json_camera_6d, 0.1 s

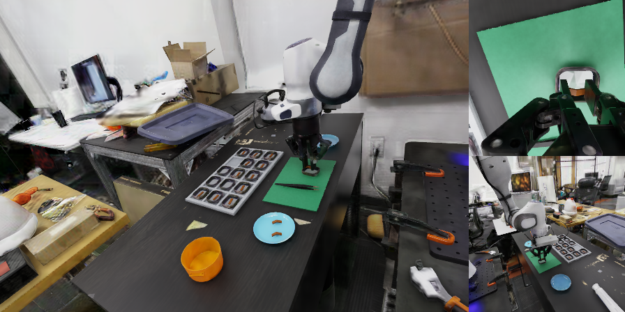R 228 26 740, 22 86 46, 72 18 -67, 22. Camera 450, -22 -86 -47
{"arm": {"position": [0.228, 0.026, 0.740], "rotation": [0.660, -0.477, 0.580, 0.719, 0.179, -0.672], "gripper": 0.022}}

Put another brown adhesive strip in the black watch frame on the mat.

{"arm": {"position": [0.229, 0.023, 0.738], "rotation": [0.660, -0.481, 0.577, 0.718, 0.181, -0.672], "gripper": 0.000}}
